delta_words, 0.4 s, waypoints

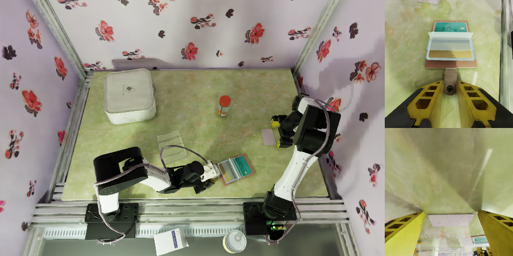R 395 959 514, -24 97 -2, 8 0 -100, 92. L 81 960 311, 70 66 28, 37 0 -93, 20. Camera 972, 0 87 50, 100 0 0

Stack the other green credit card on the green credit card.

R left 1 up 28 near 13 tipleft 1 open 1 L right 0 tipaway 0 close 4
